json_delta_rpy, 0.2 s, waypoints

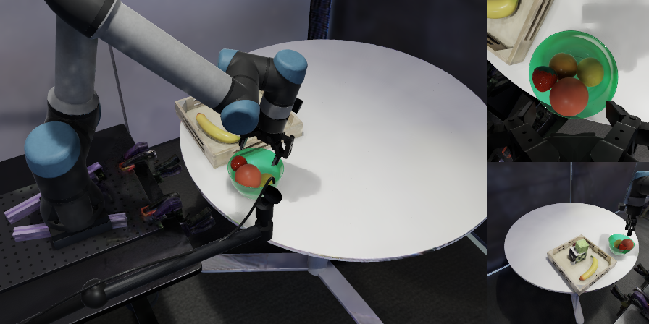R 465 -95 152, -20 13 -97, 57 -79 -22, 85. Camera -17 -952 1096, 32 63 -70, 89 -46 -1

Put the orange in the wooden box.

{"arm": {"position": {"x": -9.1, "y": -6.8, "z": -0.1}, "rotation": {"roll": 0.5, "pitch": 0.4, "yaw": 1.1}}}
